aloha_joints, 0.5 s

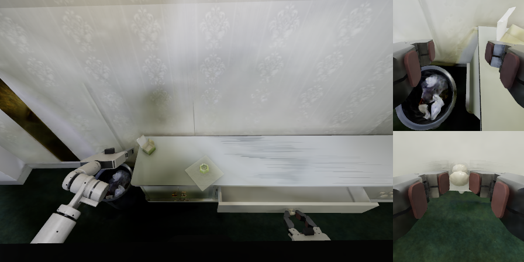R joints 82 -104 133 43 -68 35 -153, 346 -499 -105, 82 0 -58, 1 -100 1, 37. L joints -79 -89 107 -99 20 45 -27, 653 438 82, 72 2 -69, 2 -100 -1, 102. Torso joints 193. Base. Camera 62 -3 983, 63 1 -78, -1 -100 -2
[-1.374, -1.548, 1.859, -1.730, 0.347, 0.778, -0.465, 1.00, 1.429, -1.814, 2.328, 0.758, -1.188, 0.617, -2.664, 0.37, 0.193, 0.000, 0.000, 0.000]

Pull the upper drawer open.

[-1.374, -1.548, 1.859, -1.730, 0.347, 0.778, -0.465, 1.00, 1.404, -1.823, 2.385, 0.756, -1.219, 0.675, -2.676, 0.36, 0.193, 0.000, 0.000, 0.001]
